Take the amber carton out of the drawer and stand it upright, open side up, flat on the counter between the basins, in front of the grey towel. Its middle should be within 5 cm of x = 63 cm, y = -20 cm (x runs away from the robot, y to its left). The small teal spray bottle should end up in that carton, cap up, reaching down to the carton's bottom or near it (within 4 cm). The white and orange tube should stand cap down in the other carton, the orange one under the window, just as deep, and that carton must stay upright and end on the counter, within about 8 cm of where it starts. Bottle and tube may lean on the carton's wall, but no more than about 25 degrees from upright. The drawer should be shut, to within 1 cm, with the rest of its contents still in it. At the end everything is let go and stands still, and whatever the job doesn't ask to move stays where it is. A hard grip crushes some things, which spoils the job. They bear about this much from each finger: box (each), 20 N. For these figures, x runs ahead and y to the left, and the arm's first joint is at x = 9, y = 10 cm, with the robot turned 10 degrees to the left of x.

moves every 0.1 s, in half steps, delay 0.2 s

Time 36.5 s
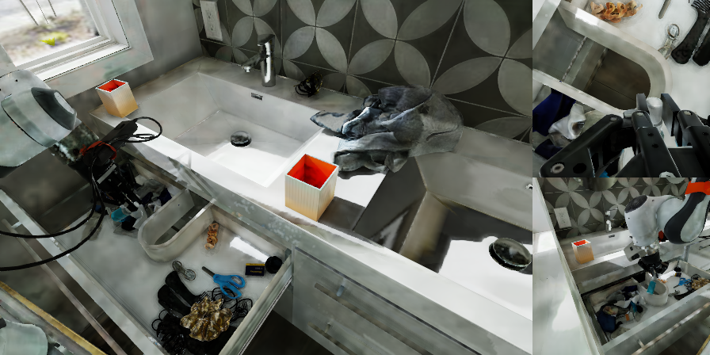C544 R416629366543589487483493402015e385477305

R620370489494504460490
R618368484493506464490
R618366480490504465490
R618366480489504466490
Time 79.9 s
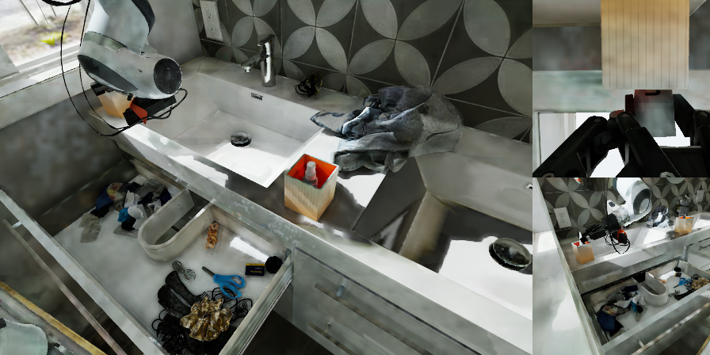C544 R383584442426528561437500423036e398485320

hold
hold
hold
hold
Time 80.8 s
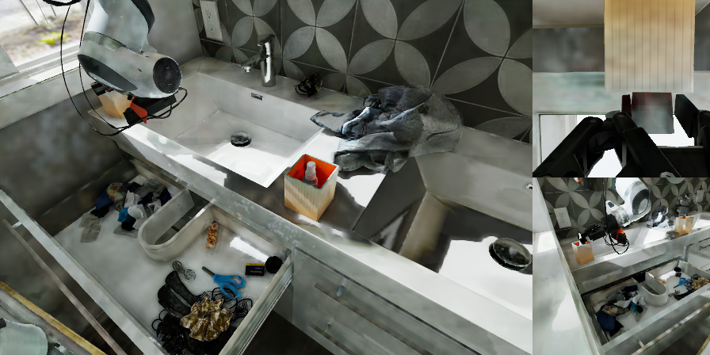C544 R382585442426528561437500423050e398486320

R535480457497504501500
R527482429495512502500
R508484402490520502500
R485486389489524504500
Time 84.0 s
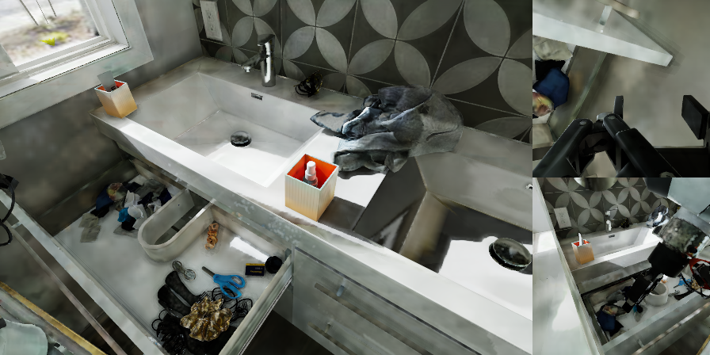C544 R333611365462581544413452512054e369475270

R452544438463512503500
R455540446468512503500
R456548449465514499500
R457556449464518497500
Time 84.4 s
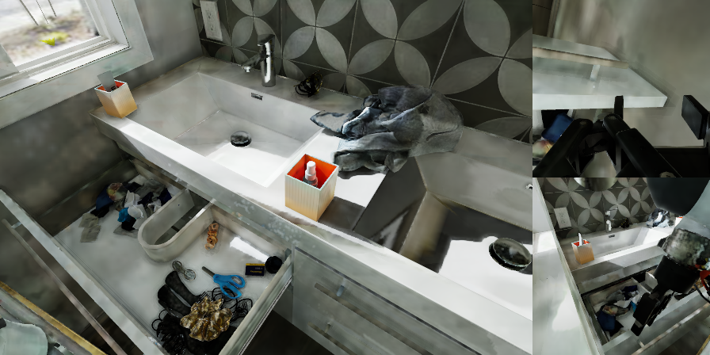C544 R326616356461586533416452524054e370474275

R467550463469514495500
R480564471470516484500
R493574481470518475500
R508584493471520467500
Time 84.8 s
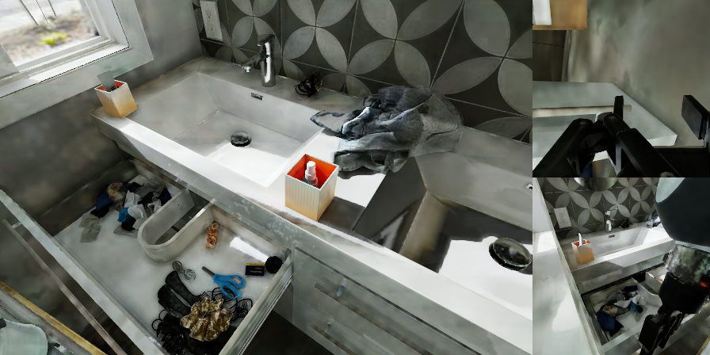C544 R320622349464590523418458538054e367474283

R514592498474520461500
R522594501475520460500
R526596501475520458500e431530578
R530592496477520459500e423532552
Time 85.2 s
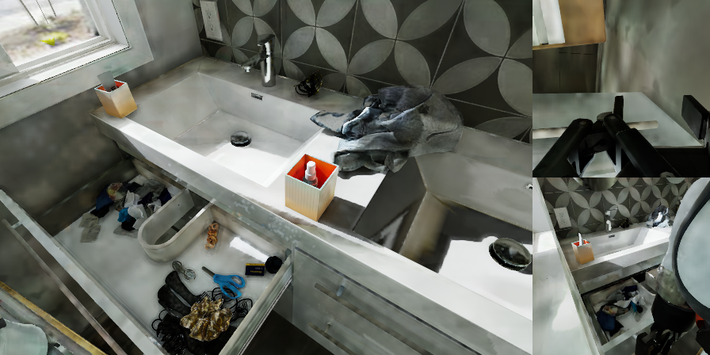C544 R321632350481597513417477550054e360476296

R539588492478520457500e410534533
R546578497480516462500e419534528
R554568507484512468500e429532529
R555552519489508475500e446526526
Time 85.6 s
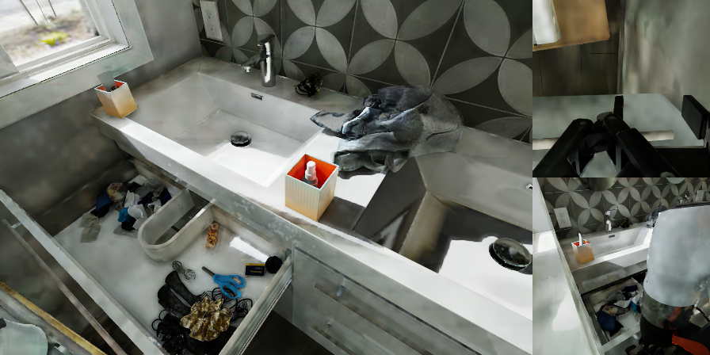C544 R322639351491599508418488556054e354479302

R549534527492506483500
R541522530494502489500
R536512528495500491500
R546508543501500489500
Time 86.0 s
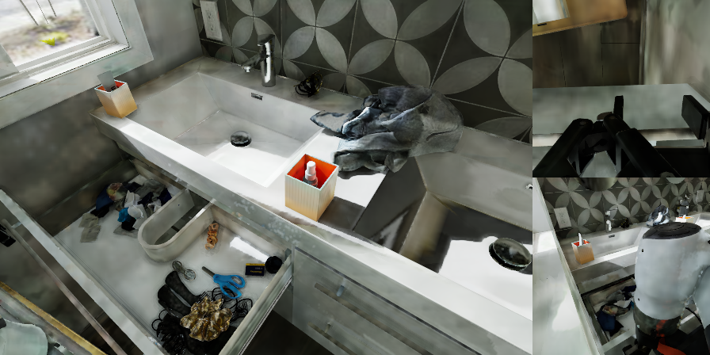C544 R328645355501600507420497559054e348482305

R560508561503502488500
R571508575508502488500
R579508587509502486500
R580508588511500485500
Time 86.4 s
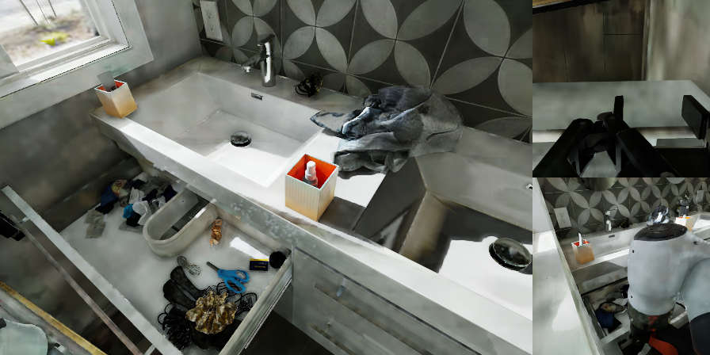C544 R333645362504600509420498560054e346483307

R583508591512498484500
R584508594514496484500
R586508595514496484500
R568508571510496487500
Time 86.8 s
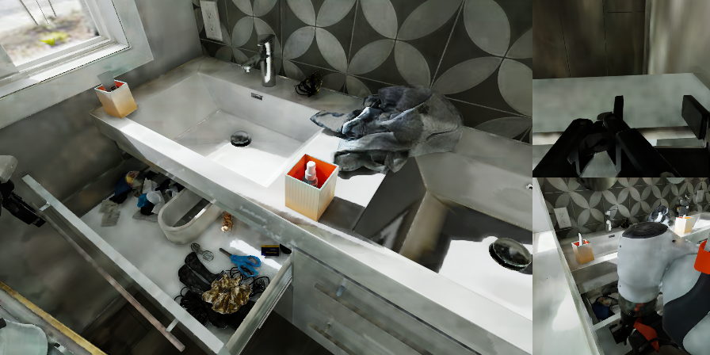C544 R342645373509598515421498561054e344486311

R569508574509496486500
R570506577509494486500
R576506584511494485500
R566506568508494488500
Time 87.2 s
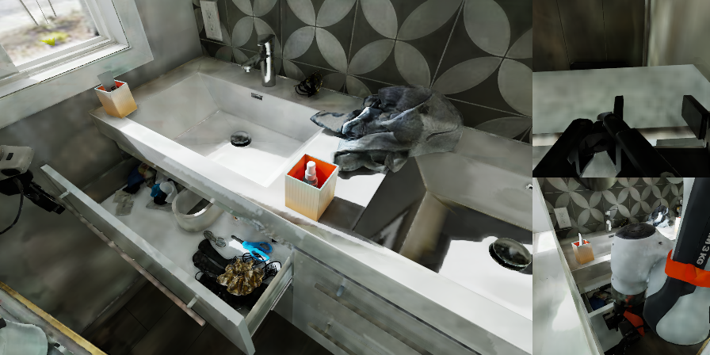C544 R348645381513597520421498561054e341488314

R571504575510496487500
R575504581510496487500
R580504588511496485500
R568504571509496486500
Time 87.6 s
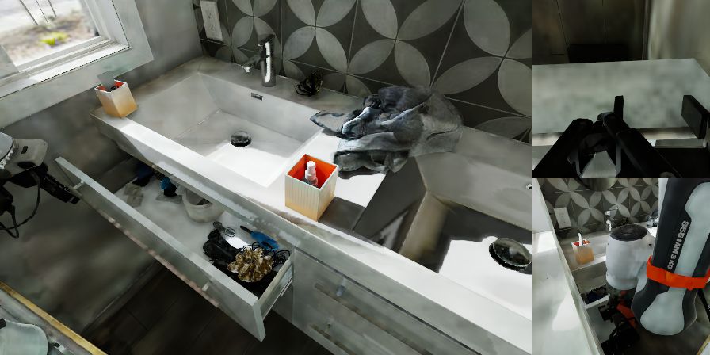C544 R354645390516595525421498561054e340492318

R573504576509496486500
R575504581511494485500
R578504584511494485500
R579502585511494485500
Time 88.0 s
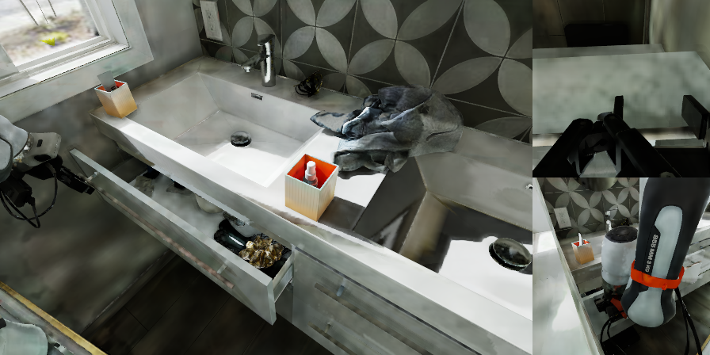C544 R361646399520593530421498561054e338495323

R577502582509496486500
R569502574509496486500
R557502557505496489500
R551502548502494490500
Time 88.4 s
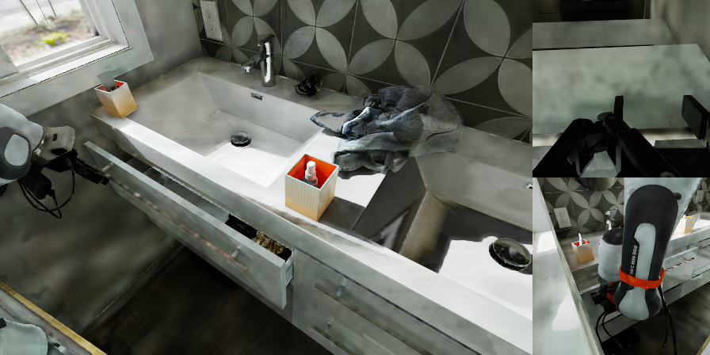C544 R368646409524591535421498561054e338500328

R544502538501494494500
R539502531498494495500
R536500528498494495500
R535500525497496497500
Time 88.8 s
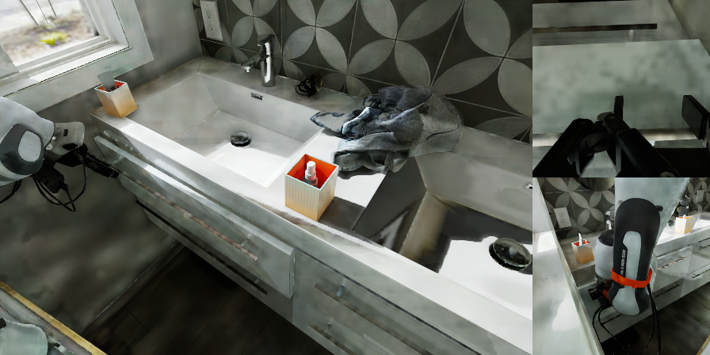C544 R372646415526589537421498561054e338502331

R533500524497496497500
R533500524497496497500
R533500524497496497500
R530500521497496497500
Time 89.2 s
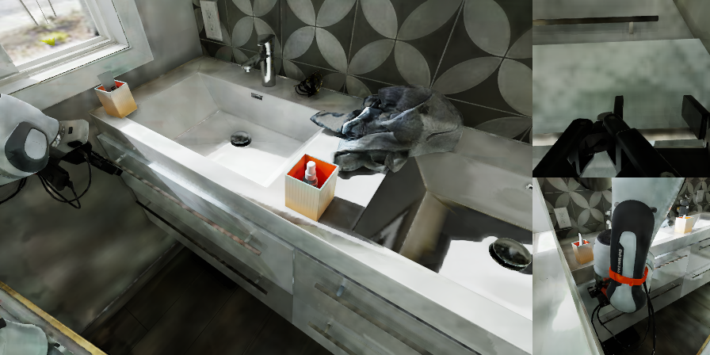C544 R374646417526589537421498561054e339503333

R527500517496496498500
R525500512496496498500
R522500510495496497500
R523500508497496497500
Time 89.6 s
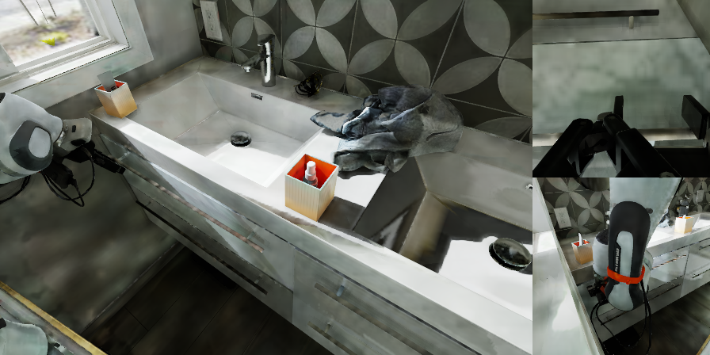C544 R375646418527589538421498561054e339503334

R523498508497496497500
R521498507
R520498509
R518498508
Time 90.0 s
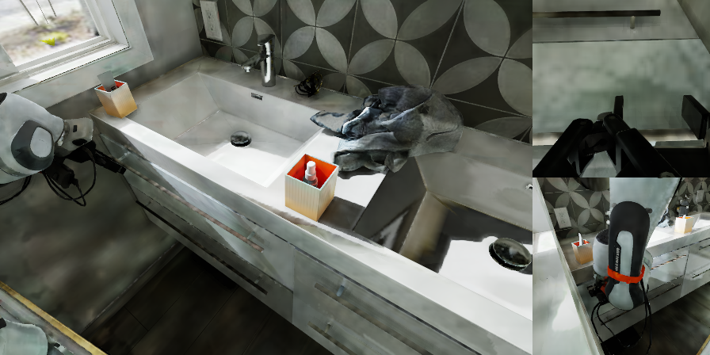C544 R376646418526589537420499559054e340503334

R515496509
R514496509
R514496509
R514496509
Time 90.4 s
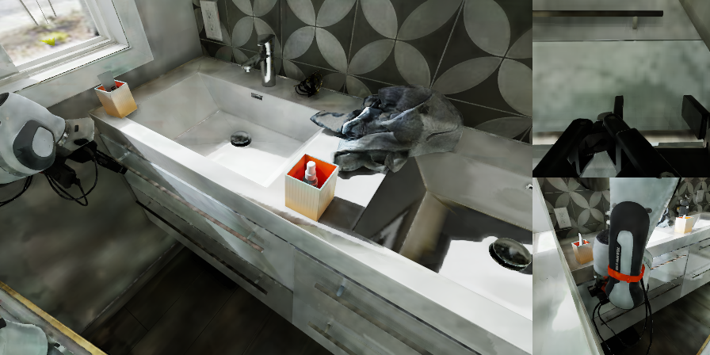C544 R376647418526589537419500559054e340503335

R514496509
R514496509
R514496509
R514496509
R514496509
R497494488500500500530
R478492466500500500530
R467480447500500500528
R457472431500500500520
R453468421499502502511
